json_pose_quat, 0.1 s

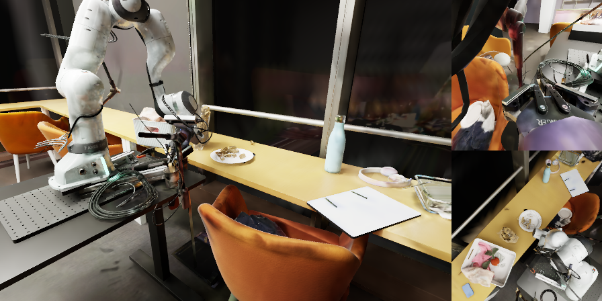R 196 -234 110, -77 -44 -46, -50 87 0, 12. Camera -306 -961 466, 70 62 -34, 66 -75 -1
{"arm": {"position": [0.196, -0.234, 0.110], "rotation": [0.503, 0.221, -0.825, 0.134], "gripper": 0.012}}

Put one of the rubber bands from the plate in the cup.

{"arm": {"position": [0.203, -0.234, 0.096], "rotation": [0.498, 0.223, -0.827, 0.133], "gripper": 0.000}}
